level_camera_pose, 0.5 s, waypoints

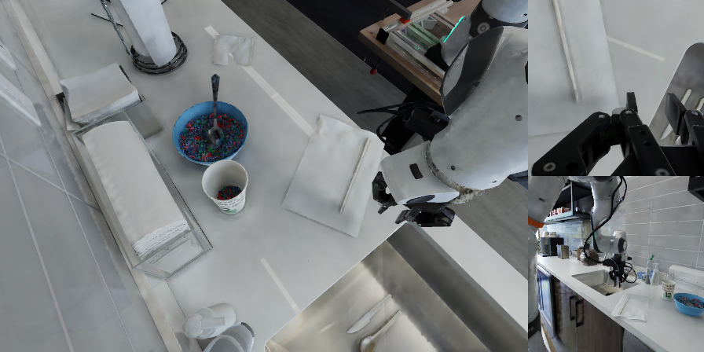R 248 498 167, 0 100 1, 82 1 -57, 32. Camera 739, 0 90 45, 100 0 0
R562624292500600501582501443032

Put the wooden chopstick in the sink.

R556627327501600500590500456032
